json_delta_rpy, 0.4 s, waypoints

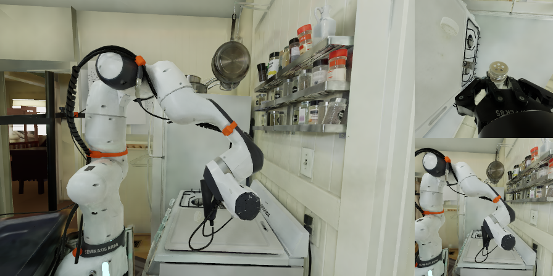R 450 3 240, 33 91 -24, -6 28 96, 36. Camera 79 -596 510, 43 90 -7, 90 -43 5

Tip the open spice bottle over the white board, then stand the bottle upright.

{"arm": {"position": {"x": 4.9, "y": 4.9, "z": -22.1}, "rotation": {"roll": 0.8, "pitch": 43.0, "yaw": -16.3}, "grip": 0.00}}
